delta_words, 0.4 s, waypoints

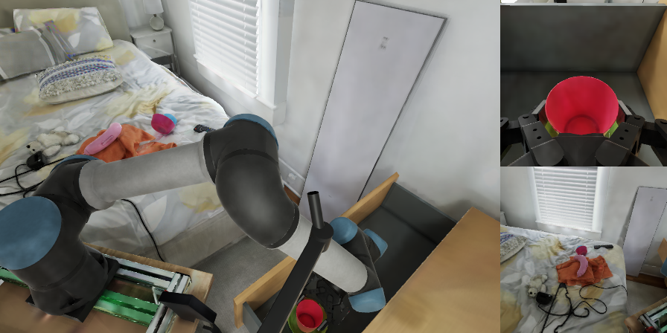R 173 839 287, -65 58 -49, -61 -2 79, 76. Camera 752, 0 67 74, 100 0 0

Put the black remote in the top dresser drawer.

R right 19 up 80 away 13 tipaway 1 cw 1 tipright 2 open 9
